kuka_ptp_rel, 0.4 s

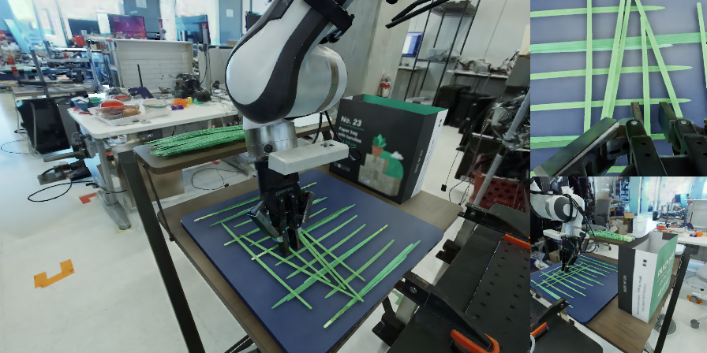R joints 13 52 1 -94 6 125 11, 545 160 30, -38 2 -92, 3 100 1, 23. Camera 290 437 361, 68 -57 -46, -62 -78 4

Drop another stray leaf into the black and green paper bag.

PTP_REL {A1 0.17, A2 0.00, A3 -0.15, A4 -0.02, A5 0.18, A6 0.03, A7 -0.09}
GRIP(22.7)
